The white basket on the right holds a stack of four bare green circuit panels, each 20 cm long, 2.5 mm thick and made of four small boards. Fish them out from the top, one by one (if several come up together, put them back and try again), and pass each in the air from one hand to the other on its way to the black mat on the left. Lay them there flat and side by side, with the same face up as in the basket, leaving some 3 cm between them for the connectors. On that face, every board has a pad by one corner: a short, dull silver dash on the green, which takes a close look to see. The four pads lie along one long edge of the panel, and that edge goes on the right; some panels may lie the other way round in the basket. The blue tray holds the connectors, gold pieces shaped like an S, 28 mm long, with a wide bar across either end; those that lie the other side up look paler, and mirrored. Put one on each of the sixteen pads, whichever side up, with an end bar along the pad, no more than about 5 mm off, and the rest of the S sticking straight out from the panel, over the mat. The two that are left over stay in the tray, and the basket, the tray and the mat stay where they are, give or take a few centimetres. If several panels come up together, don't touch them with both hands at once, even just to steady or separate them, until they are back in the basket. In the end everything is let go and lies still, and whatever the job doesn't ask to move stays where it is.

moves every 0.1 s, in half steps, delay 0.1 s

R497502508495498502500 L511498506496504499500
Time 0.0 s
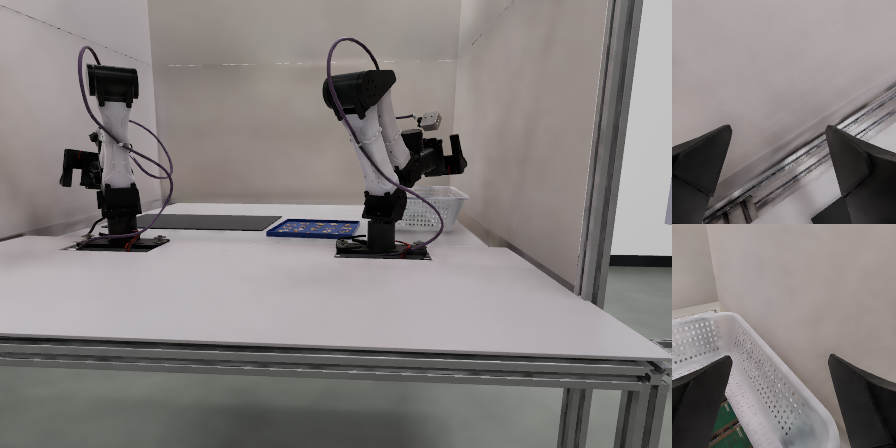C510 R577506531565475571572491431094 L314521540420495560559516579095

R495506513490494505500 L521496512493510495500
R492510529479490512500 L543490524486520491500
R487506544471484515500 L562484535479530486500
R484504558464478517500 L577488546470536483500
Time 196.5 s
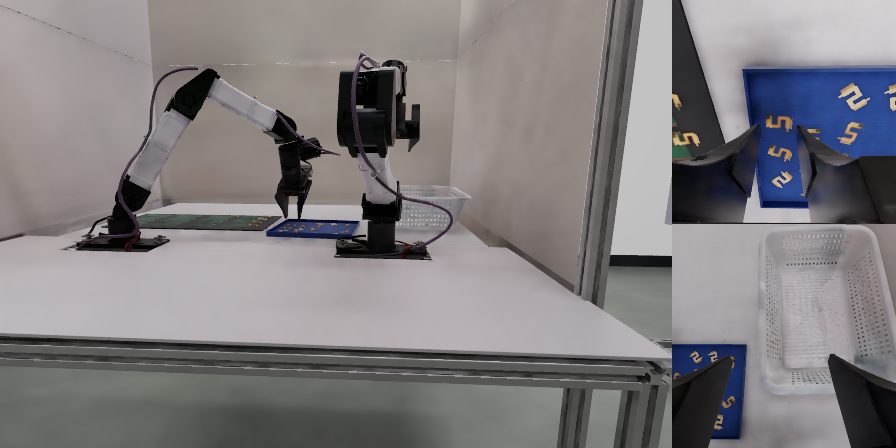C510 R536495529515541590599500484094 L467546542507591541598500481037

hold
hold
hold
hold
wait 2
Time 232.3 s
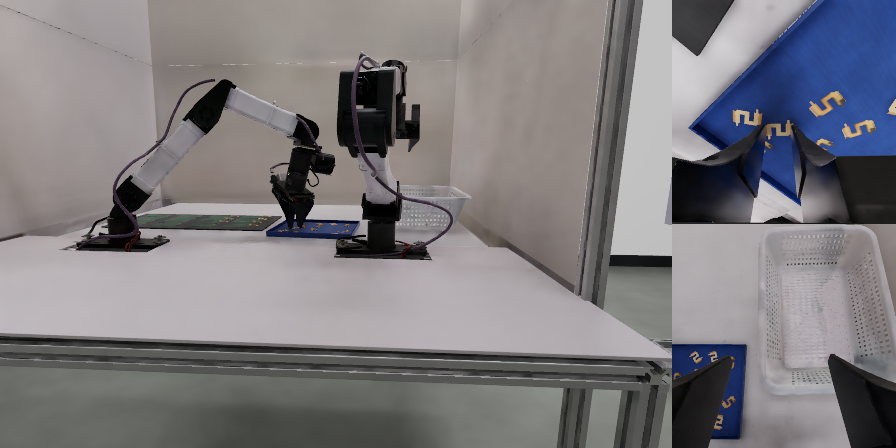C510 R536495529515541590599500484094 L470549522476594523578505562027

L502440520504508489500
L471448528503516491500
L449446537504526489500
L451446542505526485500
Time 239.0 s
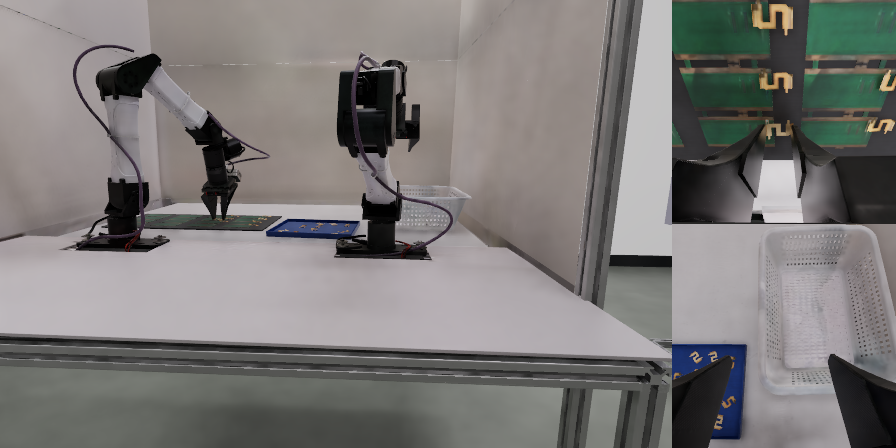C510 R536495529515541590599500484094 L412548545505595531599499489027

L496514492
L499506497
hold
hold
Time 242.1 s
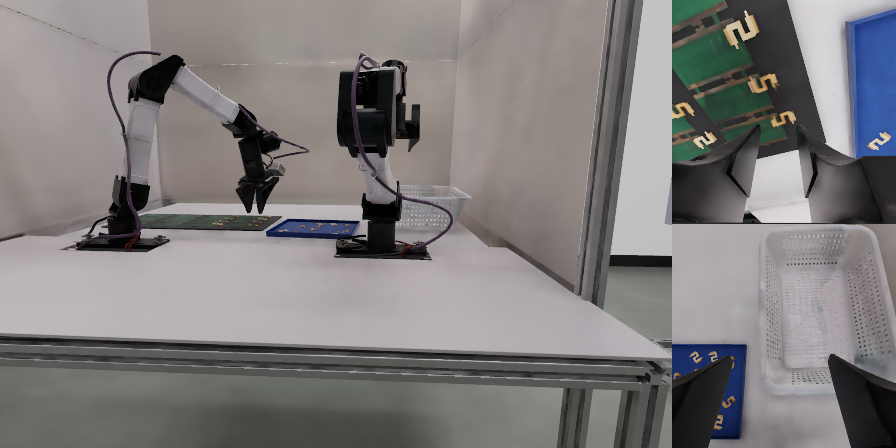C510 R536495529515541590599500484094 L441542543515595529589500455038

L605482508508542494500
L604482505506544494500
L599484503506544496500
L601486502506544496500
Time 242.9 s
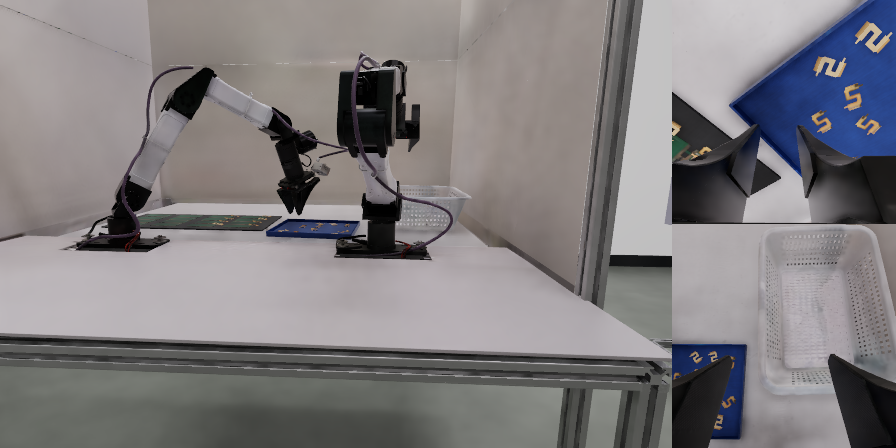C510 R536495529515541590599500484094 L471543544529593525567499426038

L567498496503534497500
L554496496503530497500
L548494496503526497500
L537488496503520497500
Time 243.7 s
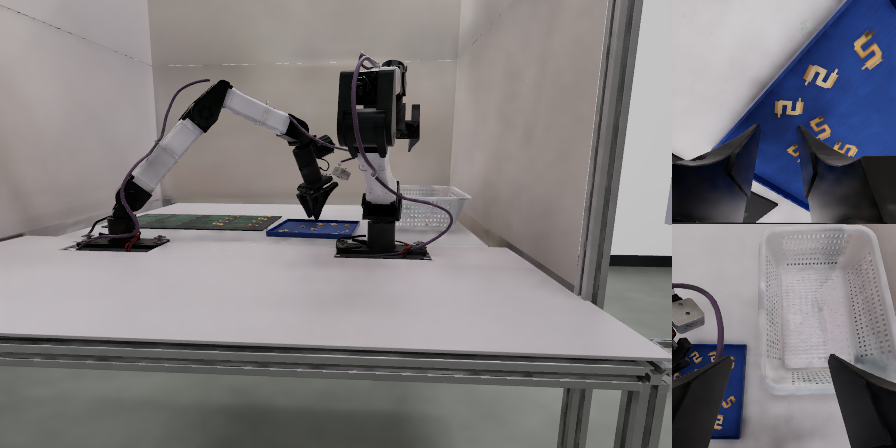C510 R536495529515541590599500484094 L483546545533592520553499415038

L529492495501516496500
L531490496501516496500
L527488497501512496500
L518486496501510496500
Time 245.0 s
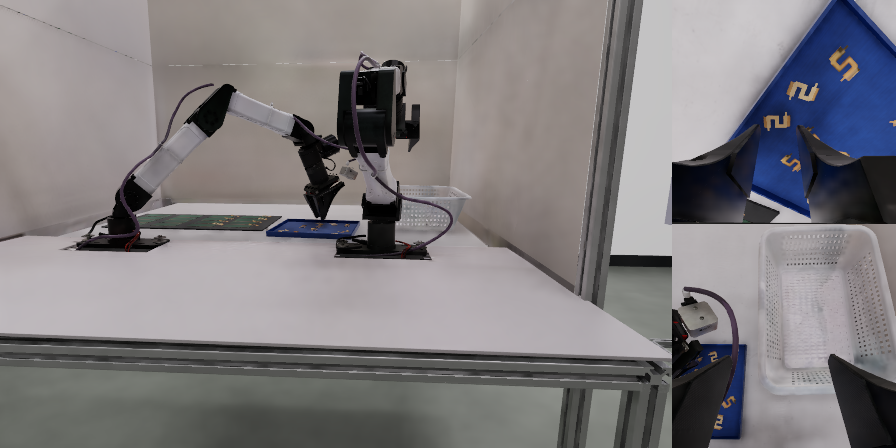C510 R536495529515541590599500484094 L488546544536592517545499411038

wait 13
L499500502
L499504502
L499510502
L497516501
L497516501
L496524501
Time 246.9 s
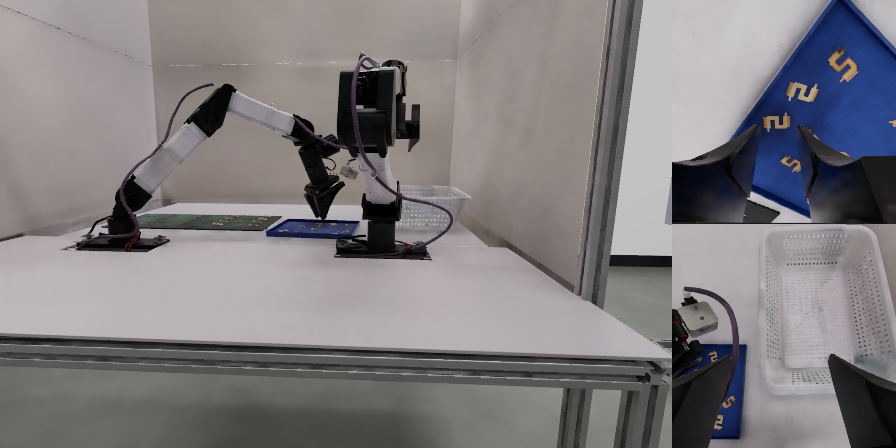C510 R536495529515541590599500484094 L489546544537591518545499411038

L492528499
L490530499
L490528499
L492524497
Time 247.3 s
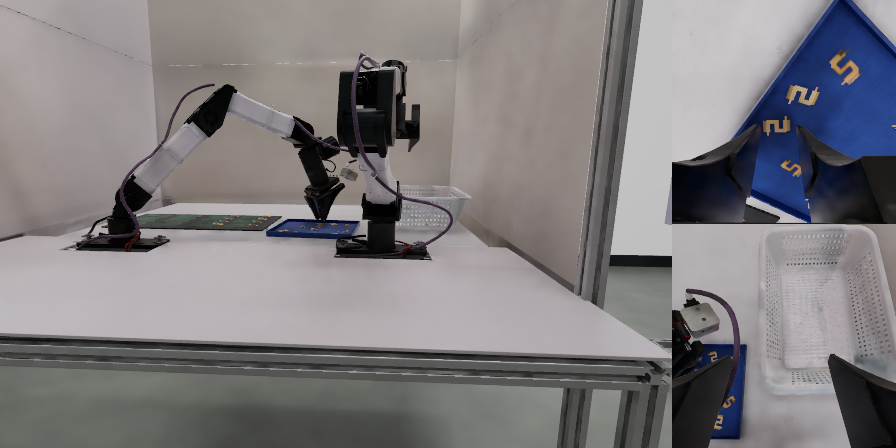C510 R536495529515541590599500484094 L489548544537591518545499411038

L494520498
L492518497
L492518499
L492518499
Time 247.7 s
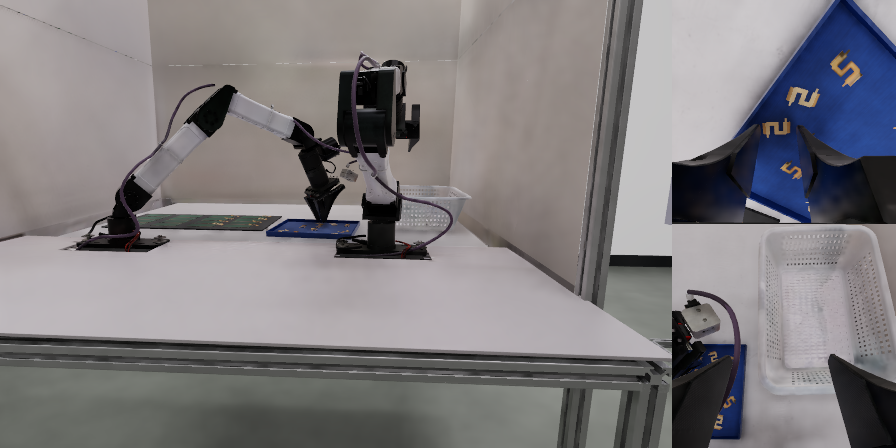C510 R536495529515541590599500484094 L489548544538591518545499411038

L491518497
L492516497
L494512498
hold
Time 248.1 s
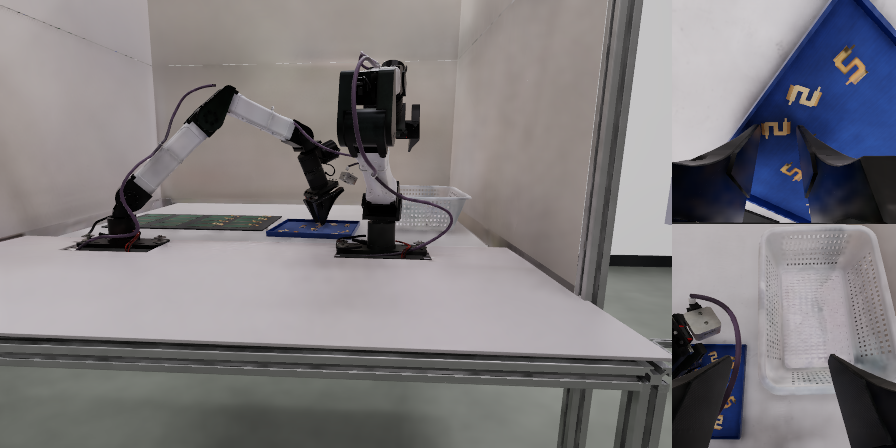C510 R536495529515541590599500484094 L488550543537591518545499411038

hold
hold
hold
hold
L500504500
L500504500
L500504500
L500504500
L500504500
L500504500
L500504500
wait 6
L500502500
L500498500
L500498500498500499494
L500498500498500499494
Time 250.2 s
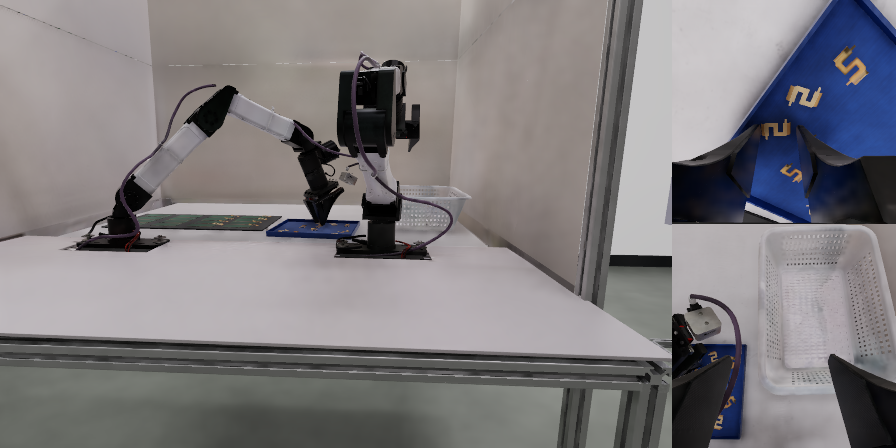C510 R536495529515541590599500484094 L488550544537591518545499411038

L498498499500500500488
L498498499499500502488
L496498499499500502488
L496498501499500502488
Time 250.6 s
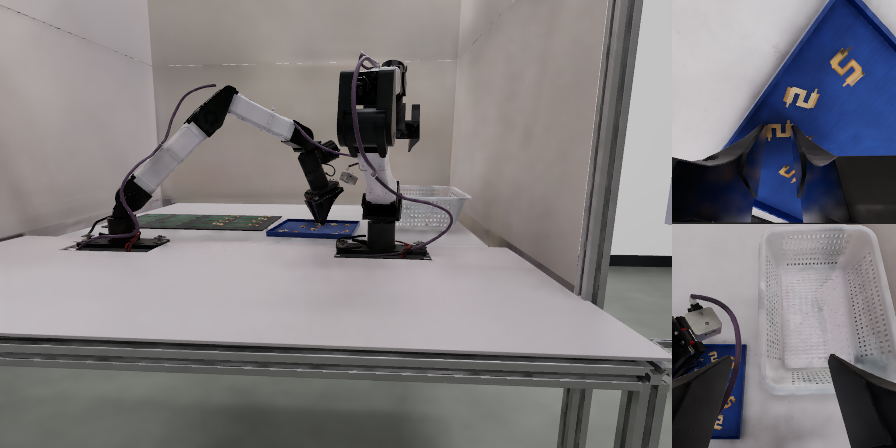C510 R536495529515541590599500484094 L489550543538591517545498411027

L496498501499500502494
L496498501499500502494
L496488501499500502494
L496476501499500502504
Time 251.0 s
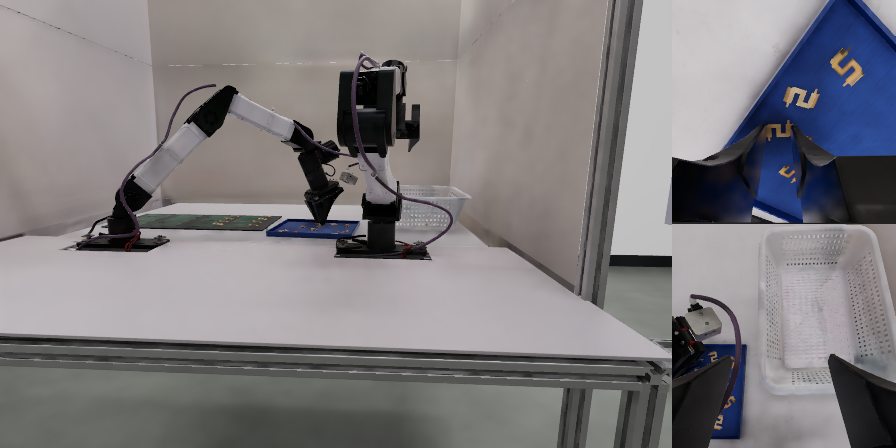C510 R536495529515541590599500484094 L489550543538591517545498411027

L496470501
L497466501
L505454504
L507444505
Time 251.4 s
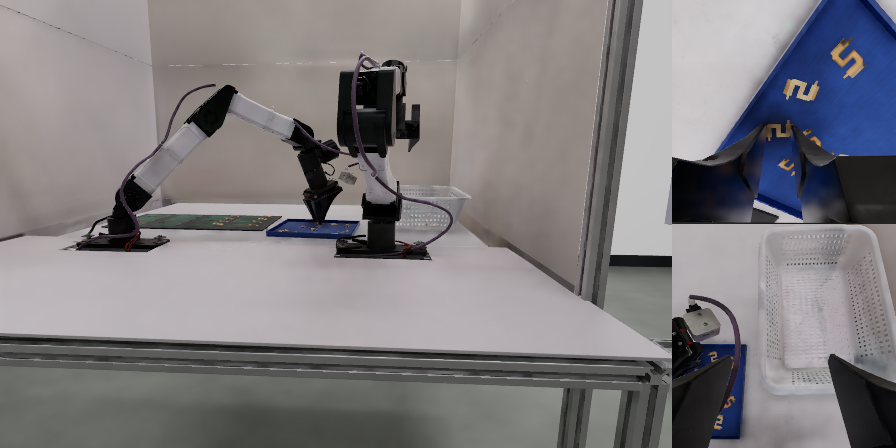C510 R536495529515541590599500484094 L487549542535592516545498411027

L492442512503496497500
L474442519503490497500
L448452528503484497500
L427450540504476495500
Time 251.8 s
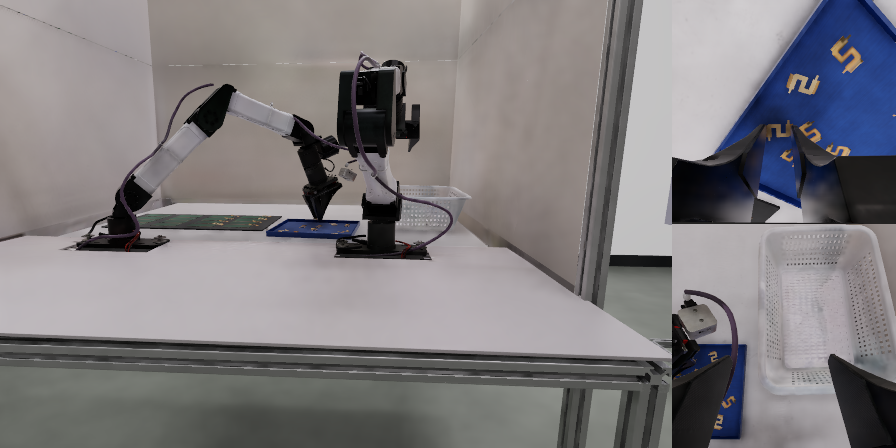C510 R536495529515541590599500484094 L486547543534593516546498411027

L418446541505474491500
L426444548507472487500
L432448548507472486500
L435454547507472486500
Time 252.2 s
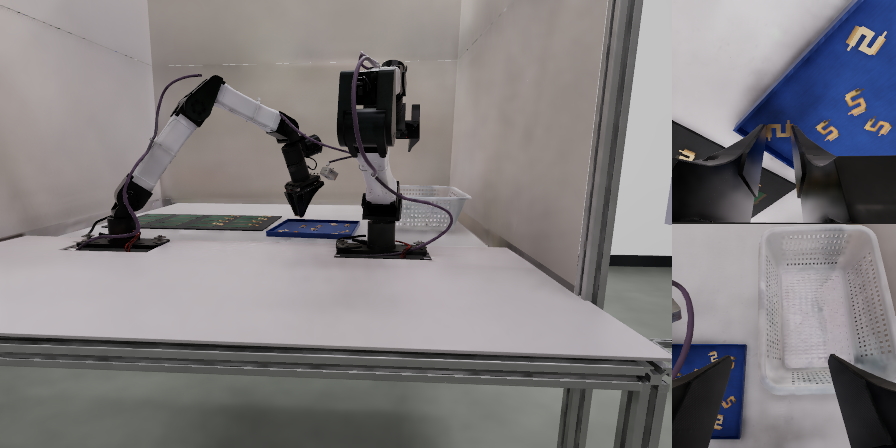C510 R536495529515541590599500484094 L471545548529594518556499417027

L456460535508478488500
L454462535508478488500
L451460536508478488500
L433462540508474488500
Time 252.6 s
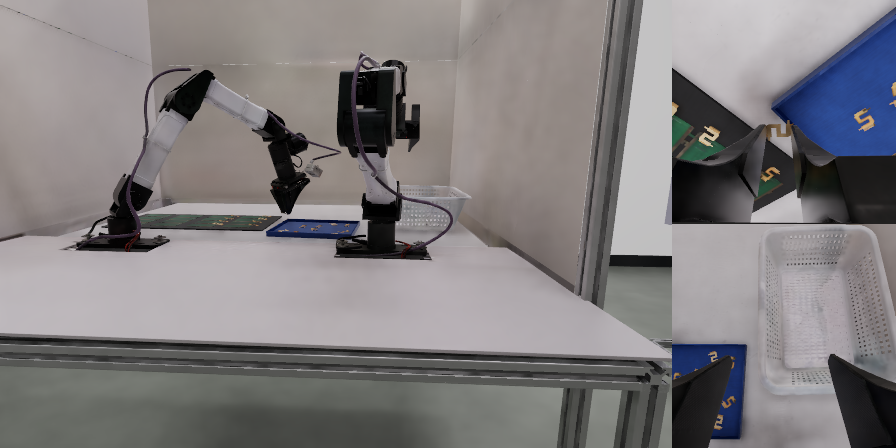C510 R536495529515541590599500484094 L461544553527594522564500424027

L451460536508478488500
L450460540508476488500
L451464538508478488500
L434470538508474490500
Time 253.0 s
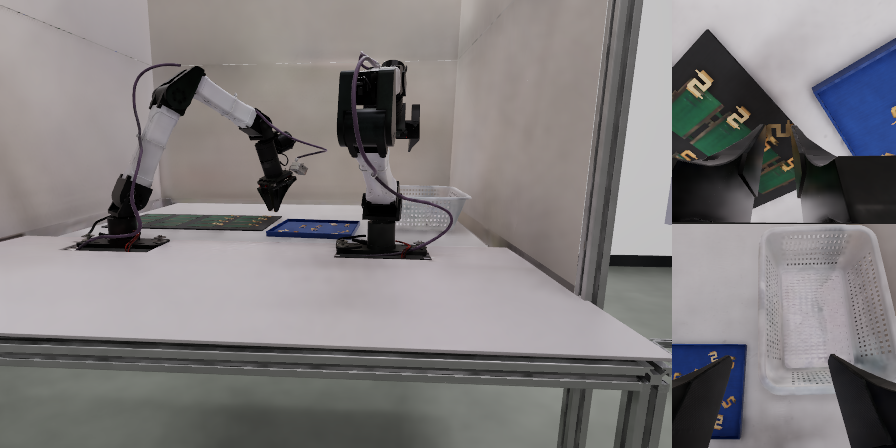C510 R536495529515541590599500484094 L451543558525593526572500431027

L449468531508480490500
L447466536510478491500
L447466536510478491500
L432470537507476492500
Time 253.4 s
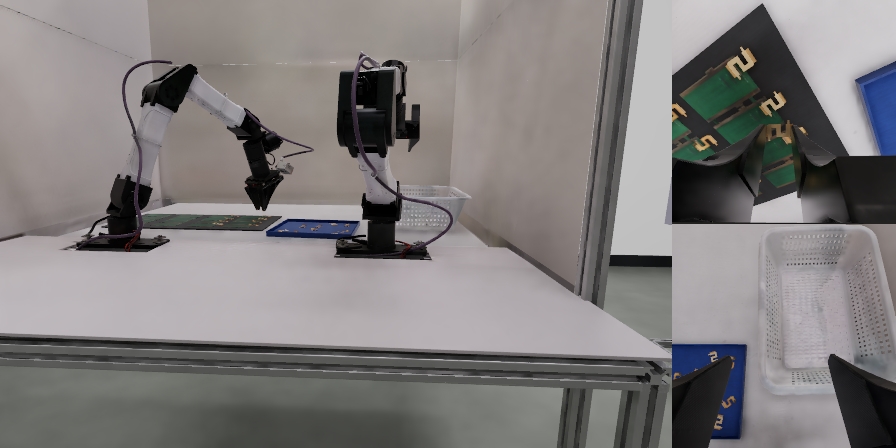C510 R536495529515541590599500484094 L440543562522593528579500439027

L448470534507480492500
L442470537509478493500
L444472533510478491500
L430476535509476493500
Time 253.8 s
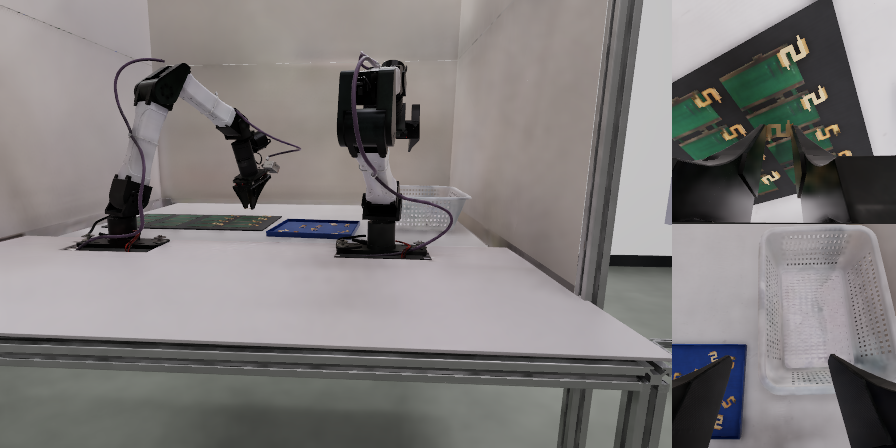C510 R536495529515541590599500484094 L430542566519593531585500448027

L446472532509480493500
L445472536509480493500
L445474536509480493500
L432478537509478493500
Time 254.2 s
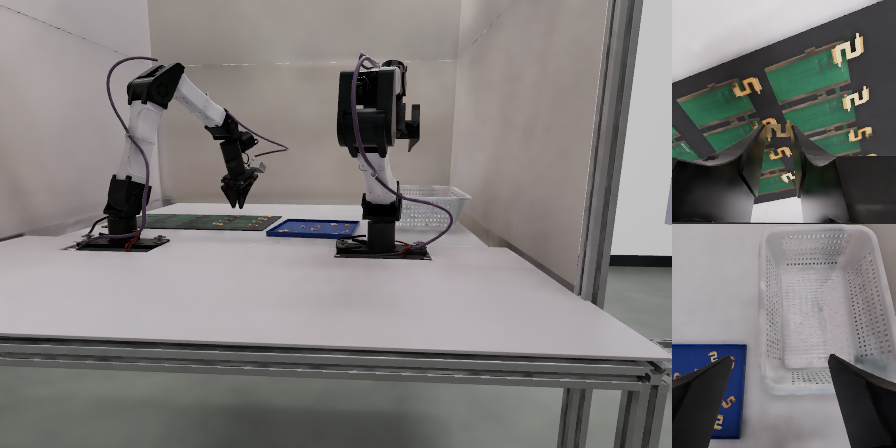C510 R536495529515541590599500484094 L420542570515593533590500457027

L446476532509482493500
L444478533509482493500
L444478533510482495500
L432482537510480495500
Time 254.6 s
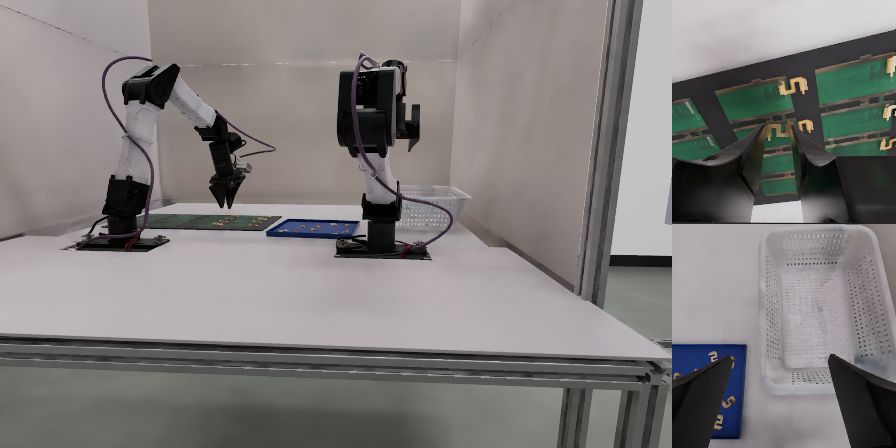C510 R536495529515541590599500484094 L409543575512593534595500468027

L425488539510478495500
L432492535510480495500
L449496531510486497500
L463496525508490496500
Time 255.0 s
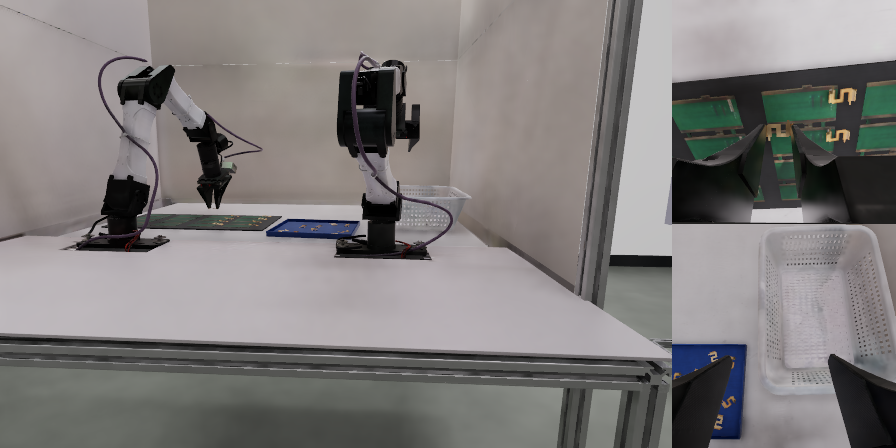C510 R536495529515541590599500484094 L397544579507593536598500480027

L472498524508492496500
L481500519505496498500
L483502517505496498500
L486506514
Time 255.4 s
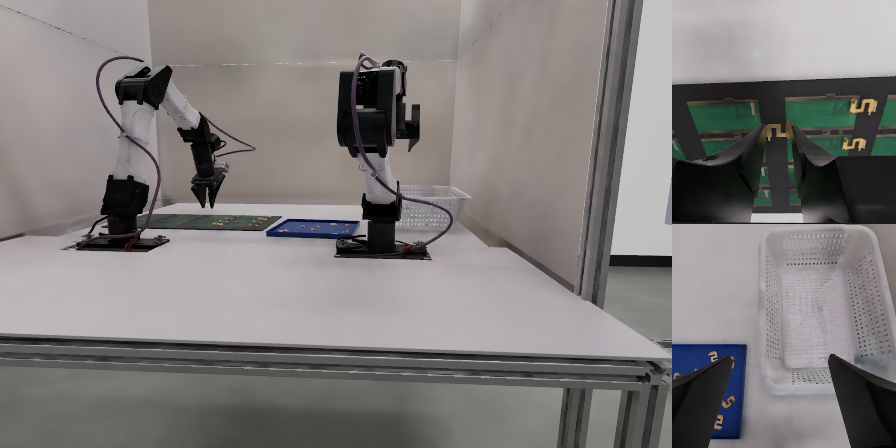C510 R536495529515541590599500484094 L392544581506592539599500485027

L486508514503498497500
L485510514
L485512512501498498500
L488512511
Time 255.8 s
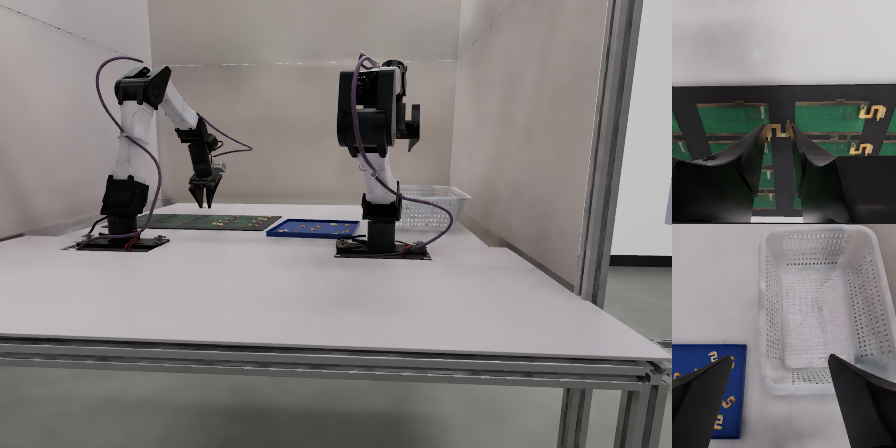C510 R536495529515541590599500484094 L390544583505592540599500488027

L495510509
L499506508
L502502507
L504502508
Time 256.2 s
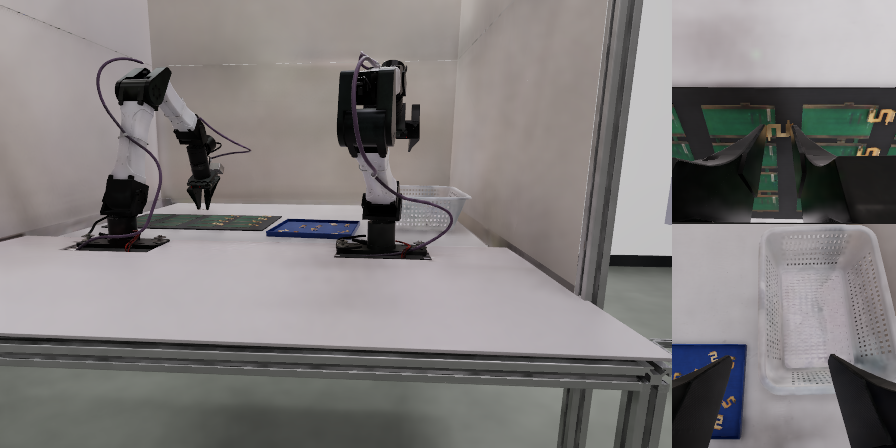C510 R536495529515541590599500484094 L388545583504592539599500489027

L502502505
L503502503
hold
hold
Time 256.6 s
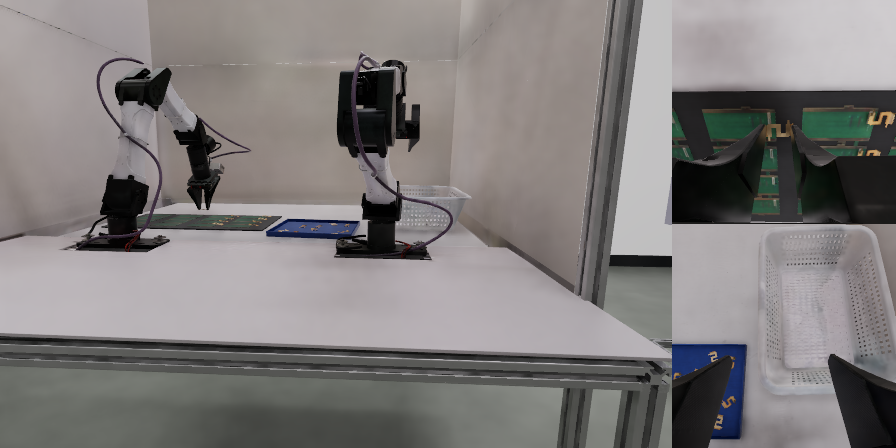C510 R536495529515541590599500484094 L388545584505592540599500488027

hold
hold
hold
hold
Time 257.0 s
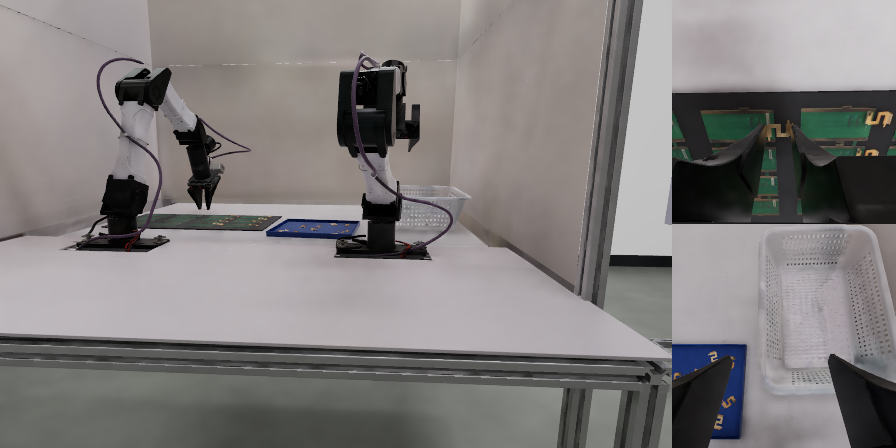C510 R536495529515541590599500484094 L389545584506591540599499488027

L500504500
L498506499
L498512499
L497516501
L497514501
L497514503
L497514503
